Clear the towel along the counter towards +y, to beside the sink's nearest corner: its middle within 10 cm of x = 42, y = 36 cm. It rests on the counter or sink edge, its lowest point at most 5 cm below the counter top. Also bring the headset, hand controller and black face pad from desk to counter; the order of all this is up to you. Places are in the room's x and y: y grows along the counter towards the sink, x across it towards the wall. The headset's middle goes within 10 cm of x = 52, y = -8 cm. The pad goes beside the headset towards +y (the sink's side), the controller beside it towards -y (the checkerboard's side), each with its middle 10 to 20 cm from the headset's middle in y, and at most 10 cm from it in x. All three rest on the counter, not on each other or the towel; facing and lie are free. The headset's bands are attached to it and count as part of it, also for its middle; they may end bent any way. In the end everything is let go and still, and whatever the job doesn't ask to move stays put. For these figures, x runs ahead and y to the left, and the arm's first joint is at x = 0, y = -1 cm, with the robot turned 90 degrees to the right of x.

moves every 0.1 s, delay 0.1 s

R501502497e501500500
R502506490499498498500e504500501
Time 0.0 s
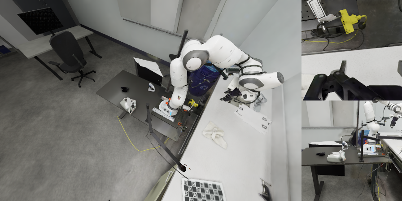C558 R666667363488595530566485573087e561572370

R505512479498494497500e508500501
R506518469496492496500e512500501
R506523461495490495500e516500499
R505526454495487494500e516500499
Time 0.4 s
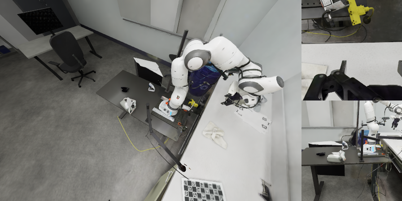C558 R668672353490596526559485580087e564572370

R502529449495485494500e518500497
R501530445494484495500e520500494
R497531444494483495500e519501492
R494529446494481495500e518501491
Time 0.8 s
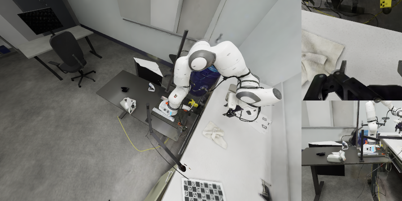C558 R668684332493598516538488592087e571572368

R491529447495480495500e516501489
R489528449495480496500e515502486
R488526453495481497500e513502484
R488522458495482497500e510502484
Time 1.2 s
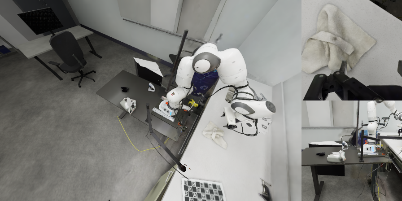C558 R663696310496600507509493599087e577572363

R488519465496483497500e507502486
R489516470497485497500e506502487
R491513476498488498500e504502489
R494509483498491499500e503501491
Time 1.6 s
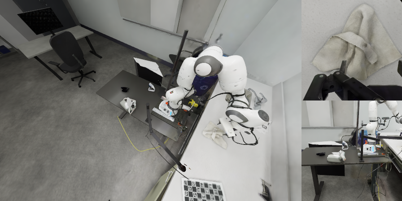C558 R658703296499600502486498599087e580573357

R497506491498495499500e502501495
R499502497e501500499
hold
hold
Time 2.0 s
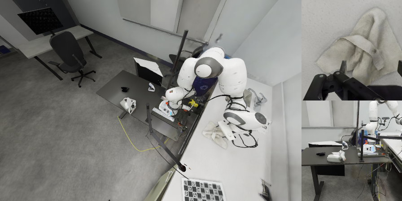C558 R657705293500600500480500598087e581573354

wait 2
R504511502
R507523504
R508534504
R506534502
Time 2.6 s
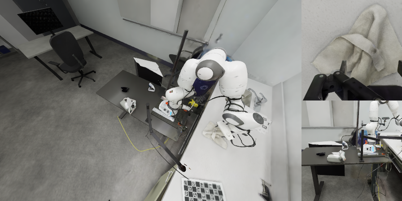C558 R658711294500600500479500598087e582574350

R504530501
R502527500
R501520499
R501513499
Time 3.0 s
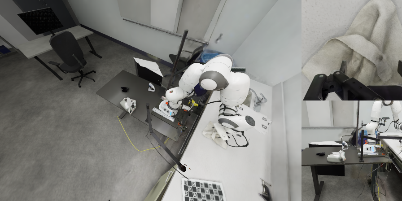C558 R659723295500600500479500598087e586578339

R502505500
R502502500
hold
hold
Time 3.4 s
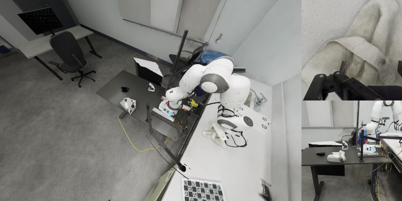C558 R660725294500600500480500598087e587579336

hold
hold
R501501500500500500481
R500500500500500500481
